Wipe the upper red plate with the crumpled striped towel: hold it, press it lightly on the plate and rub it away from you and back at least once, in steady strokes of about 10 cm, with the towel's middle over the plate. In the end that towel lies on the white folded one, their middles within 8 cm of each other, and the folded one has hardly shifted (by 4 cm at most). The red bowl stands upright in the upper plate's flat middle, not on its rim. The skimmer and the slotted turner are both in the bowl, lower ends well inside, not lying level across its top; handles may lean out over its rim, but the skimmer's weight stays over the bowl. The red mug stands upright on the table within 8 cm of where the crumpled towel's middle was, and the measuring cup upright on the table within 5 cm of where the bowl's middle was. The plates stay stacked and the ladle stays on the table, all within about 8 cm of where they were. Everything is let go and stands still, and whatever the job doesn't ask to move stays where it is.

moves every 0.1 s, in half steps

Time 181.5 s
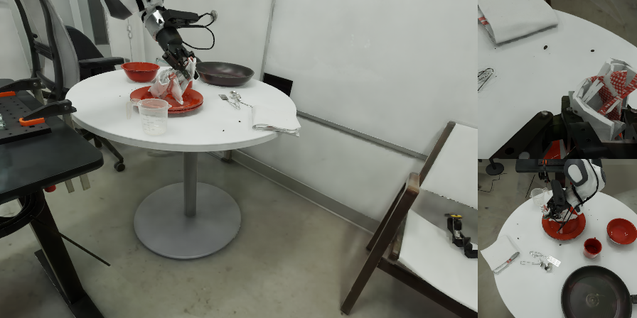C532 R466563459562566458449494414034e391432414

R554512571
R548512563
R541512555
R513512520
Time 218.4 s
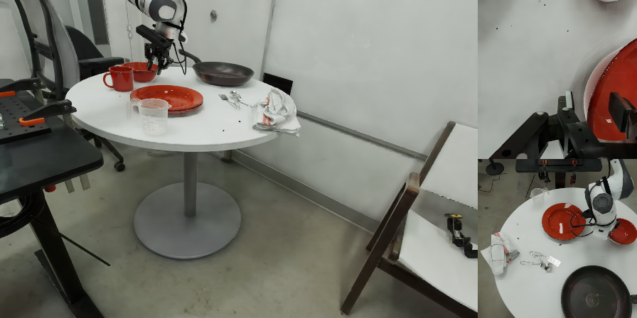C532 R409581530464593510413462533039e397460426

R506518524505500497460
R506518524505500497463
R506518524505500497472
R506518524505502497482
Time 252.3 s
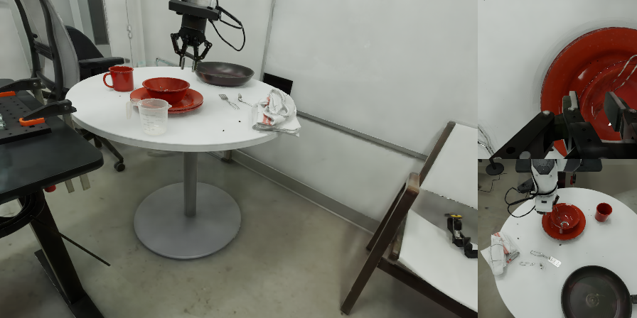C532 R459557461490598483401490501032e398426399

R595556567518470499506
R592554564518470499500
R594556565521470500500
R595558567521470500500
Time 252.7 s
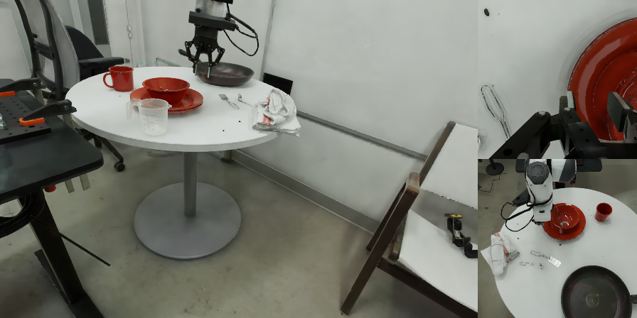C532 R471563468494599489402492483038e405435402

R593556563521472500500
R596558564520472498500
R599558565520470498500
R596556564520472498500
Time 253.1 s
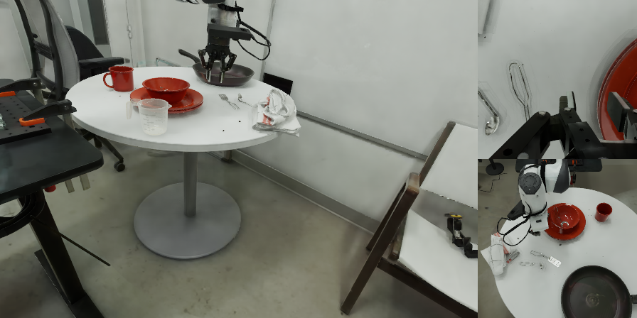C532 R482568475497600495406496467038e411445403

R596562564522470499500
R595564562522470499500
R589564556522472499500
R571552543516482500500
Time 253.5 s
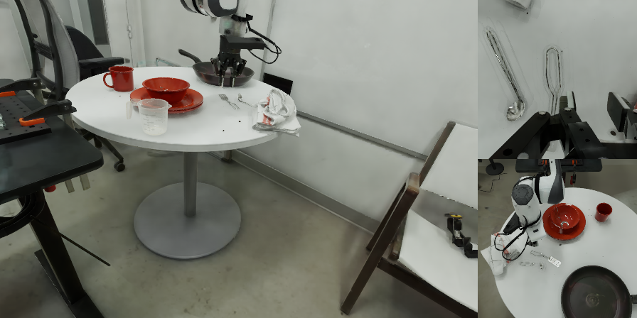C532 R491573481499600502412500453038e415456404

R554554532513490502500
R540554524510496501500
R530554518508498502500
R526552515506500503500
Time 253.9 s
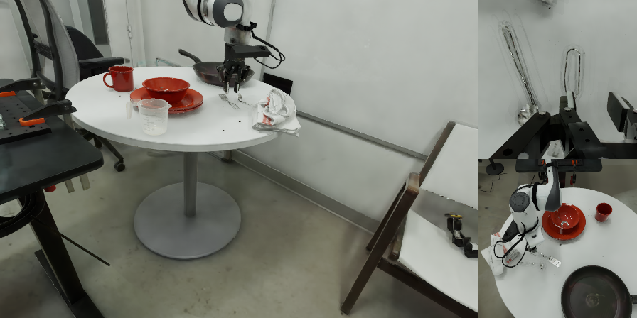C532 R497580484500600506414503448038e417466406

R524546514506500503500
R523542513506500503500
R520538512505500504500
R519536510
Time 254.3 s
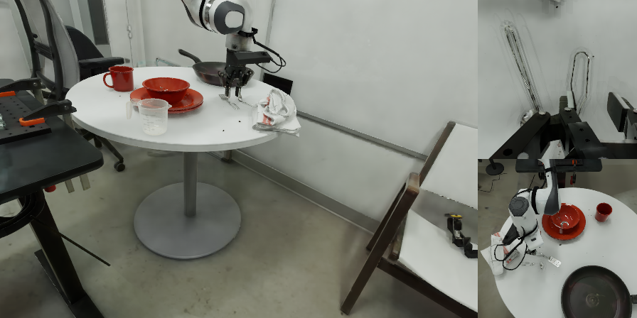C532 R498584485500600507415504447038e418471406

R516536509
R516532509
R513528507
R510522506
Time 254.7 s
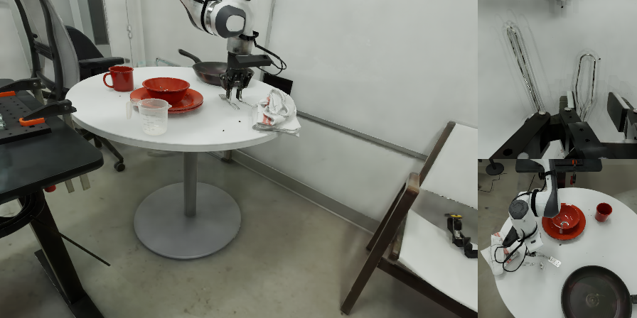C532 R499586486500600508415504447038e418475407

R509518504
R508516502
R506516503
R511512503
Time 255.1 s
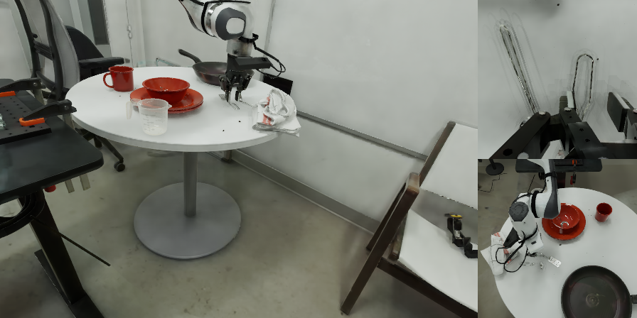C532 R498588485498600507415502447038e417477407

R516504505
R521492505
R518484504
R511484503
